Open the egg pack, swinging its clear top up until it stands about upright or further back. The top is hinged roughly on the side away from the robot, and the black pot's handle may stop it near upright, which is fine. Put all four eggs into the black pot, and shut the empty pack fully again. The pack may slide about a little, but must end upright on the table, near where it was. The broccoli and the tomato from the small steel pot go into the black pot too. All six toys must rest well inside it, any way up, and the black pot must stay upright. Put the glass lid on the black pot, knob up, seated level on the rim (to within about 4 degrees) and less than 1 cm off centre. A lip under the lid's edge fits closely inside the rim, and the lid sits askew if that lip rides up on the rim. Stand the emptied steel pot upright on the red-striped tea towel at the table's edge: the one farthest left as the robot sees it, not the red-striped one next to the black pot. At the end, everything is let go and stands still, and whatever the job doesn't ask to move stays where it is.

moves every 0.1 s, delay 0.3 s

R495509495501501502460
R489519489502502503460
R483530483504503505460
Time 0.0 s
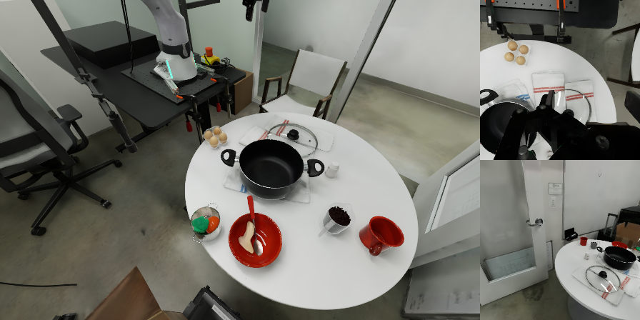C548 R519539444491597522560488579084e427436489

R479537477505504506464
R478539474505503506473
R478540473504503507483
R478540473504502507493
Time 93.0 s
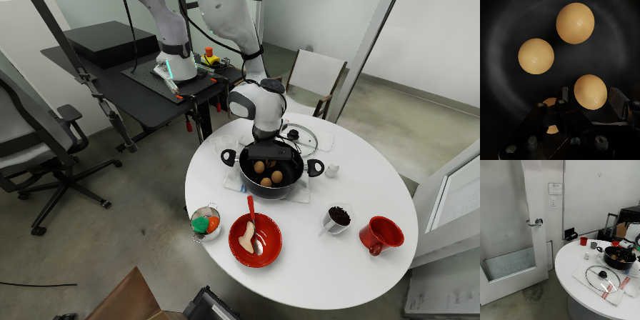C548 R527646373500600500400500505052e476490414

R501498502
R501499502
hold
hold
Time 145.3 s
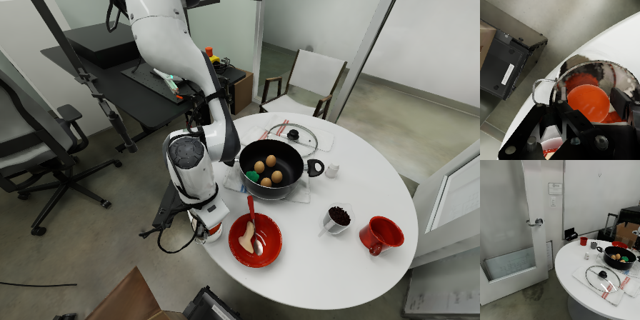C548 R480649312500600499509501600054e455512401

R499503500501500500460
R499503501501500500460
R499503501501500500460
R499503501
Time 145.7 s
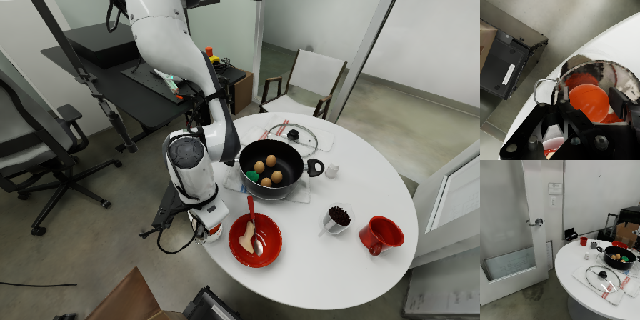C548 R480648311500600499509501600050e455512401

R499503501
R499503502
R499503502
R499503502
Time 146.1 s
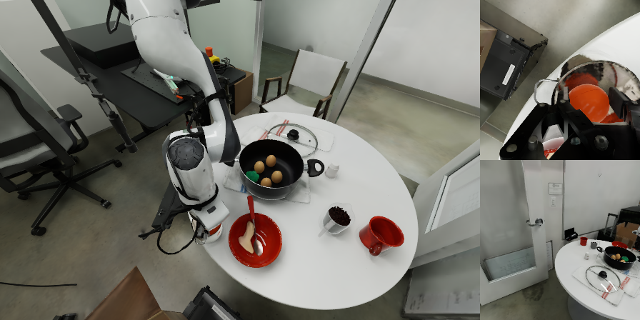C548 R480648311500600499509501600050e455512401

R499503502
R499503502
R499503502
R499503502
R499503502
R499503502
R499503502
R497497502
R495492502
R495483502
R495473503
R497462504
R500453507
R504448514
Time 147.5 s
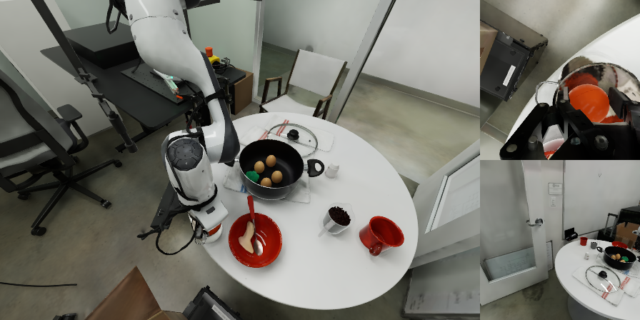C548 R479648311500600499510501600050e455512401

R507445520
R512445527
R517446533
R521448538
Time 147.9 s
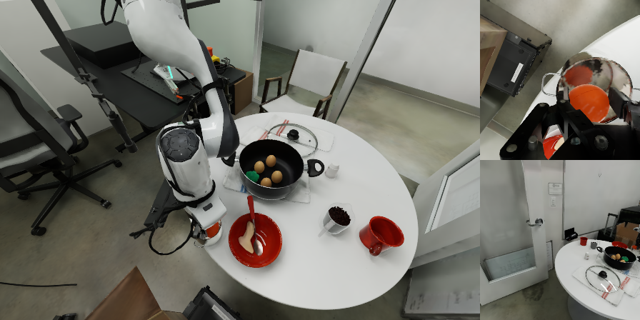C548 R479640308500600497510503599050e454506402

R523450541
R525456544
R526460546502498500490
R528468548502497500490
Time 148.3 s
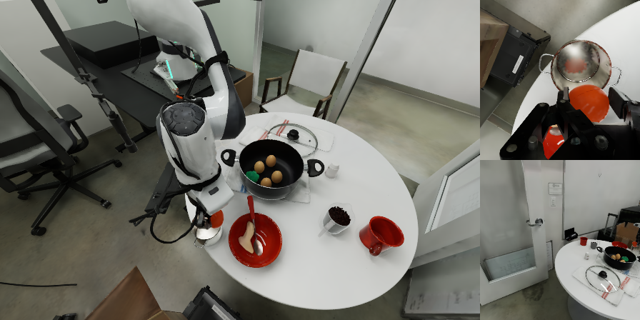C548 R484628312500600498509502600050e456495404

R529475549501495501490
R531481549500495501490
R533486548500494500490
R532488545499494500490
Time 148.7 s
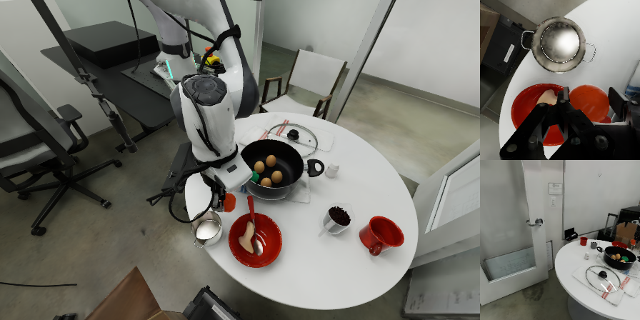C548 R494620320500600499508501600050e459486409

R531488543499494500490
R531488543498494500490
R530487541498495499490
R531487542498494499490
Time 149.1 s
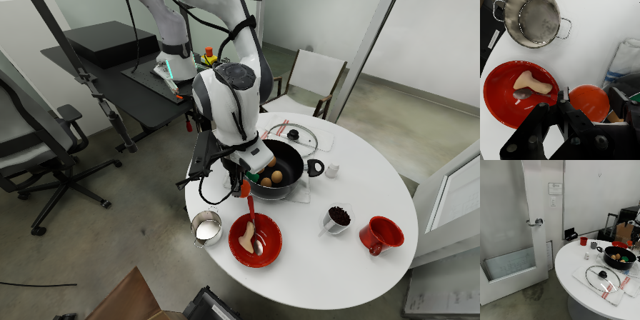C548 R504620331499600501502499600050e464482412

R531487542499493499490
R529487540499493499490
R530488540498492499490
R530488541498491499490
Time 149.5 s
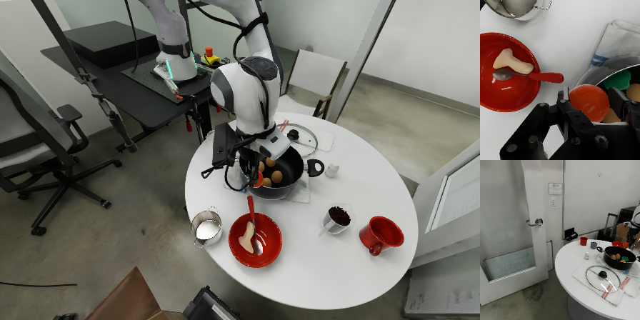C548 R515620340499600501496499600050e468480415

R529488540498491499490
R530488541498491499490
R530488541498490499490
R529488539499490500490
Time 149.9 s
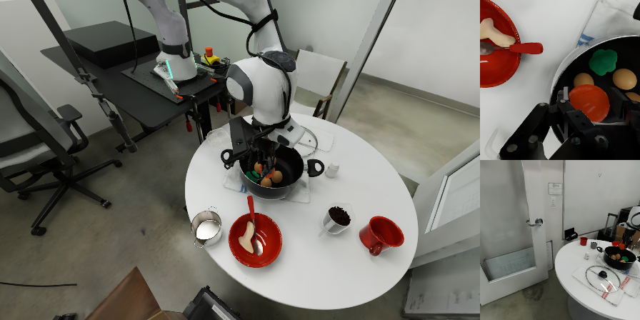C548 R525621350499600501488499599050e473479418

R527487537499491499490
R523487533499492499490
R517488529499493499490
R513488525498494500490
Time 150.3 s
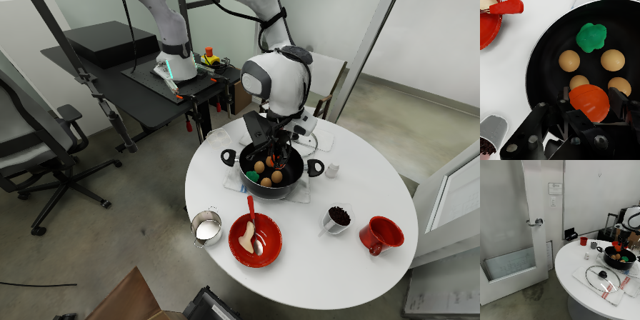C548 R536622359499600501478499598050e477478421

R509488522498495500490
R507488519499497499490
R505488517499497499490
R503488516
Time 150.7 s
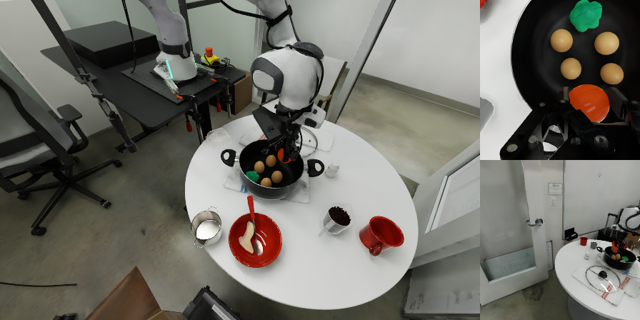C548 R543622365499600501471499596050e480478423

R503489516
R504489516499497499490
R505489517499497499490
R504489516499497499490
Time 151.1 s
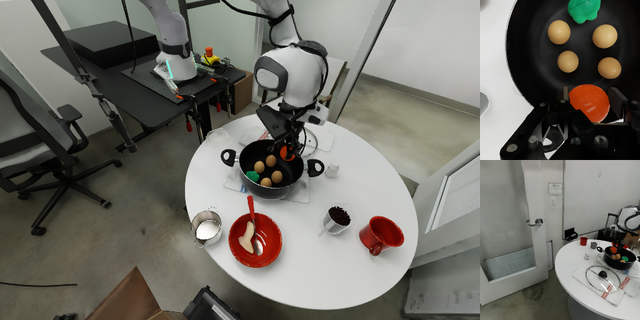C548 R545622368499600501469499595050e481478424

R502489513
R499489511
R498489510
R498489510
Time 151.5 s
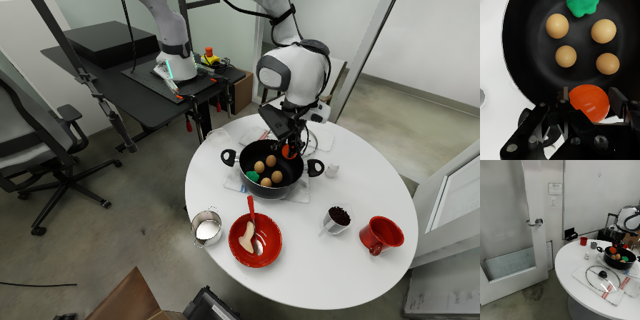C548 R547621370499600501468499595050e482478425

R498489510
R497490509
R496492509
R496495507
R497499504
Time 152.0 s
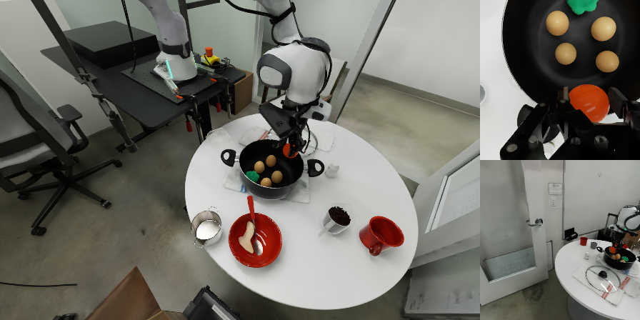C548 R548620370500600500467500594050e482477425

R498501501
R500502499
R501502498
R501502498
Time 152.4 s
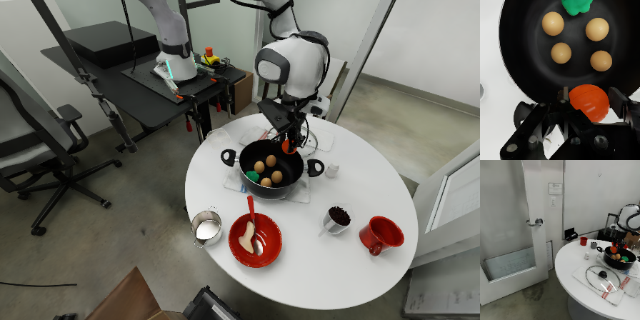C548 R547618373500600500466500594050e481475427

R501502498
R501502498
R501502498
R501502498
R501502498
R501502498
R501502498
R501502498
R501502498
R501502498
R501502498
R502501498
R501501498
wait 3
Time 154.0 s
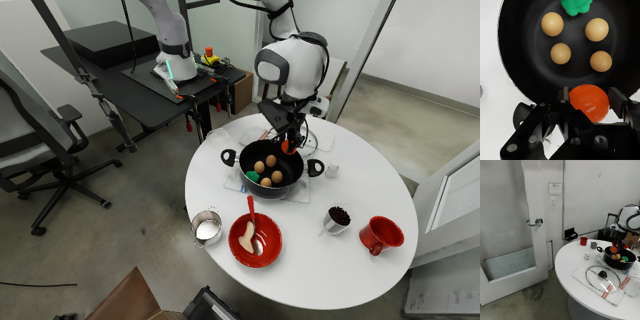C548 R547619373500600500466500594049e481475426

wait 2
R500511501
R500522500
R501536500
R502546499
R503545499
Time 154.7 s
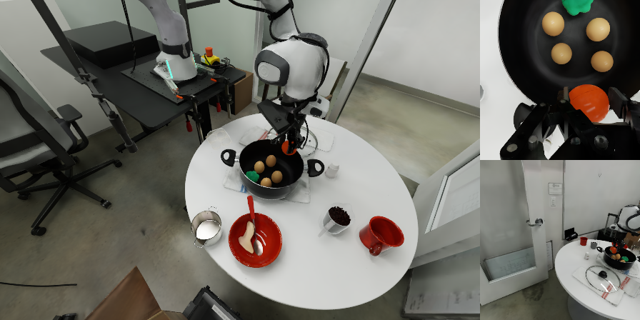C548 R547620372500600500466500594049e482476426

R505543498
R505537498
R506531497
R505526497
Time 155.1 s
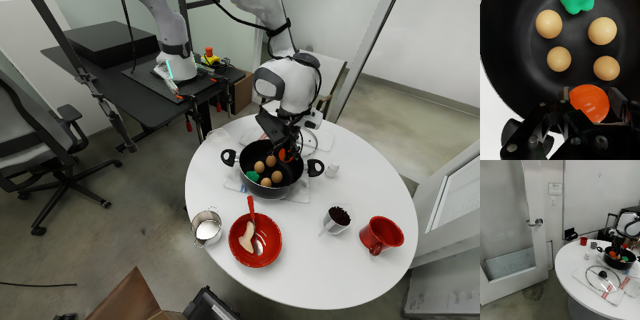C548 R546631373500600501466499594049e484483423

R505519497
R504515497
R503512498
R503511498
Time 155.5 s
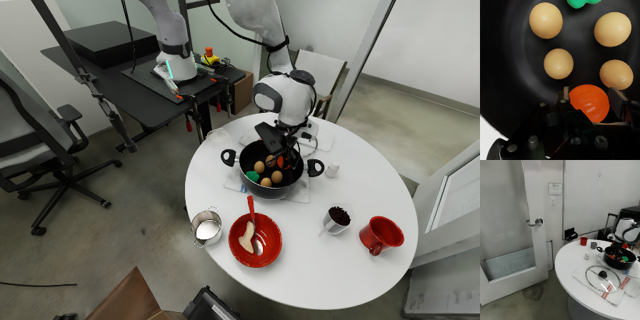C548 R546641373500600501466499594049e486491421

R503511499
R502509499
R502509499
R502509499
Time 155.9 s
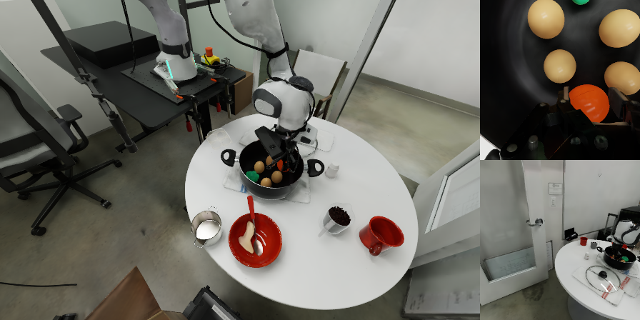C548 R547645372500600501466500594049e487495420

R502507499499501500515
R502504499499501500515
R502502499499501500515
R502501500499500500509
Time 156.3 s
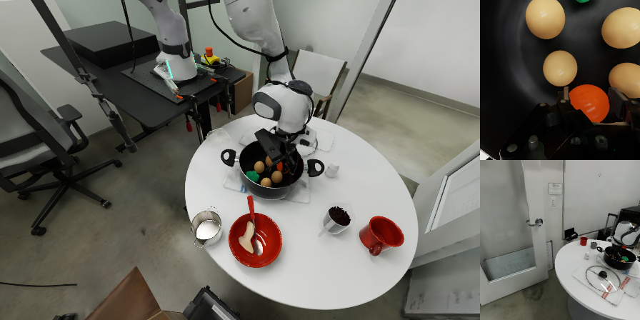C548 R547647372500600501466500594049e488497420

hold
hold
hold
hold
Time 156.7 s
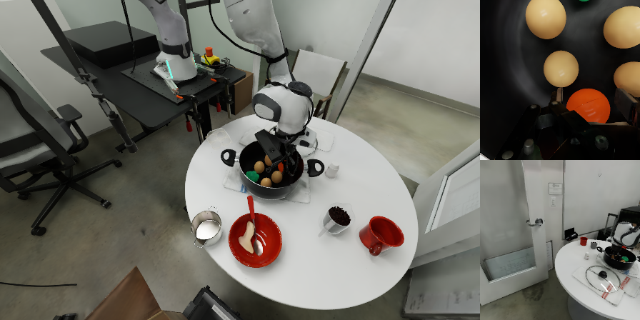C548 R547648372500600500466500594064e488498420

hold
hold
hold
hold
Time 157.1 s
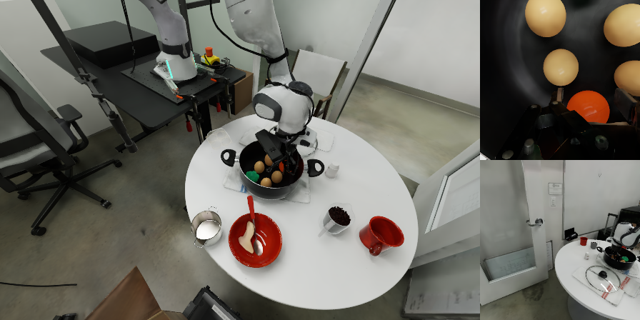C548 R547648372500600500466500594064e488498420

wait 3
R500486500
R500472500
R500457500
R498444503
R494442508
R490444513503500502500
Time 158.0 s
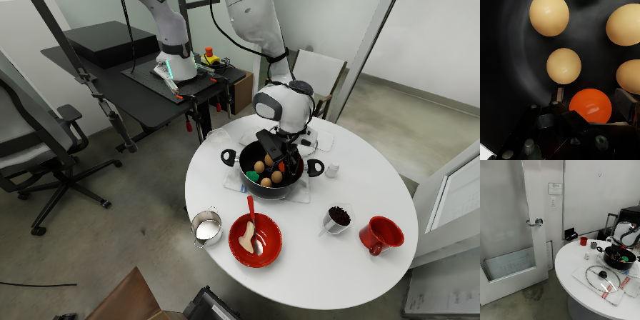C548 R548646371501600498466502594064e488496421

R490453520504501502500
R491461525504501502500
R496470535504501502510
R500476544504500502510
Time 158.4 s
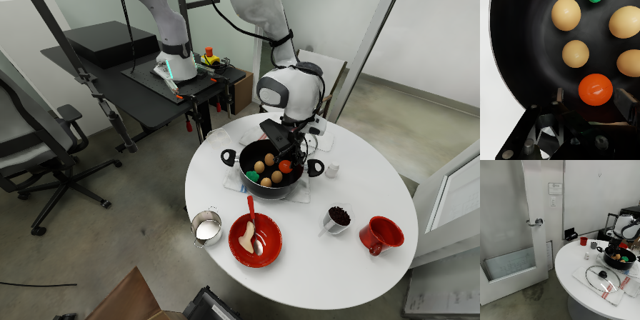C548 R551633368502600496466504594064e487488423

R504482552504500502508
R508485556503500502500
R508487554503500502500
R509488552
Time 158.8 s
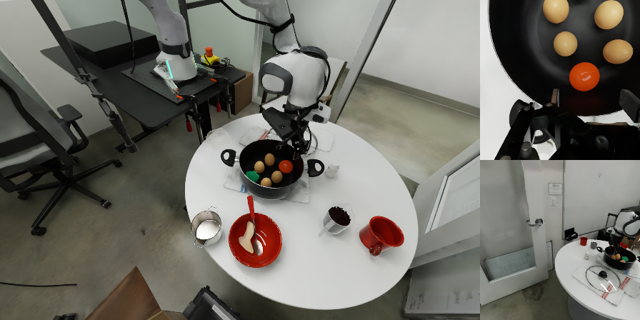C548 R553626375502600497467503594074e486481426

R509489551
R508490547
R509490548
R509490548
